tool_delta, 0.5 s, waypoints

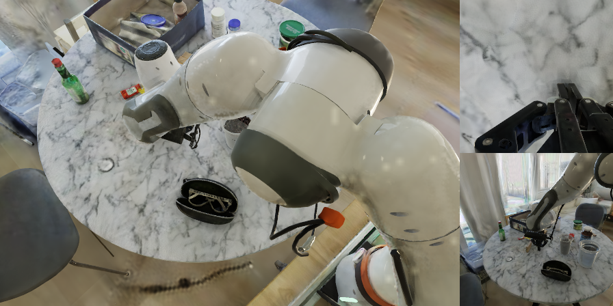R -161 830 486, 0 100 -1, -94 1 34, 8. Camera 844, 0 89 45, 100 0 0

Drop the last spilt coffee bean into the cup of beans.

R492501458500500500492
